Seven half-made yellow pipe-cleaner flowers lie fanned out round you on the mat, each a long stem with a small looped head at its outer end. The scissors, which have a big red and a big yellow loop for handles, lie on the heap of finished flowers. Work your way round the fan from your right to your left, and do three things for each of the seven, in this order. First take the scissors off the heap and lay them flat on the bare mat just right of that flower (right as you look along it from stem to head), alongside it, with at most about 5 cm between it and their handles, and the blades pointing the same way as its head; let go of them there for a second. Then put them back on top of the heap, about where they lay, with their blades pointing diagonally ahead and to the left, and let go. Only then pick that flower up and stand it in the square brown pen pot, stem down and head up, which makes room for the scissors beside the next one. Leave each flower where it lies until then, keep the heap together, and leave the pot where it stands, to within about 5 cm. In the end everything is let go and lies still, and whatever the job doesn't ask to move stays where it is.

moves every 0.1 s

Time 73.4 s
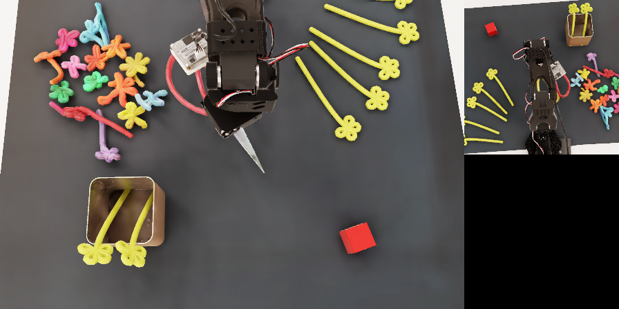C576 R505625287499600503584499554016

R534504492498500500490
R533505491
R531507492497500500490
R527508494
R521505495
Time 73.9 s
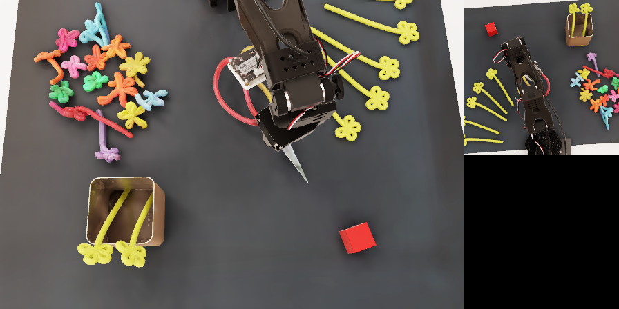C576 R518630286498600505585499552016

R512506496
R507509497
R505509498
R505507499
R505505499
